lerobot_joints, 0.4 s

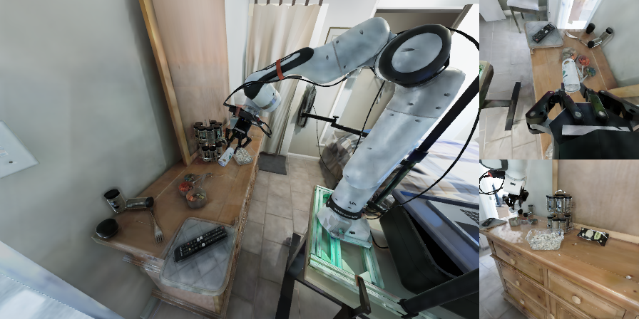R joints -26 -2 20 -127 46 118 53, 540 79 470, 12 62 -77, 98 5 19, 40. Camera 234 598 801, 38 -75 -54, -88 -47 4
{"j1.pos": -26.4, "j2.pos": -1.9, "j3.pos": 19.9, "j4.pos": -126.7, "j5.pos": 45.7, "j6.pos": 118.5, "j7.pos": 53.2, "grip.pos": 46}

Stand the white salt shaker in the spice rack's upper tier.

{"j1.pos": -26.6, "j2.pos": -2.2, "j3.pos": 19.8, "j4.pos": -114.9, "j5.pos": 28.5, "j6.pos": 114.2, "j7.pos": 52.5, "grip.pos": 0}
